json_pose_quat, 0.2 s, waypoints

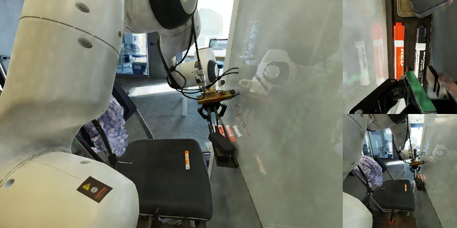R 617 -282 176, 0 -24 -97, -5 97 -24, 23. Camera -119 -180 583, 88 13 -45, 15 -99 1
{"arm": {"position": [0.617, -0.282, 0.176], "rotation": [0.005, 0.022, -0.992, 0.123], "gripper": 0.023}}

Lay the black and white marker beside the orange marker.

{"arm": {"position": [0.629, -0.284, 0.168], "rotation": [-0.002, 0.026, -0.991, 0.132]}}
